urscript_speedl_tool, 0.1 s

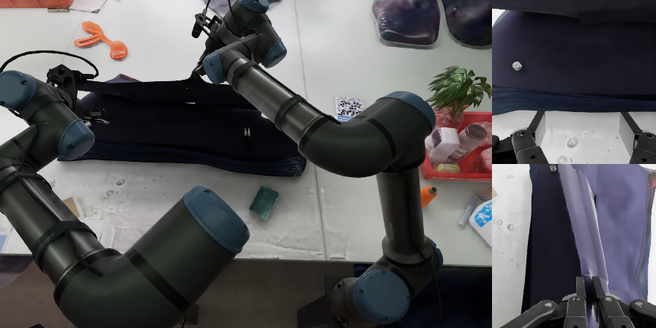R -155 696 754, -61 79 -1, 12 10 99, 9. L -434 697 560, 1 88 48, 100 1 -5, 69. Camera 1009, 1 86 51, 100 -1 0

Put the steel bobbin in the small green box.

speedl(in_tool([0.000, 0.000, 0.000, 0.00, 0.00, 0.00]), a=5) # right
rq_move(255) # right
speedl(in_tool([-0.002, -0.188, 0.211, 0.03, 0.00, -0.02]), a=5) # left
rq_move(89) # left
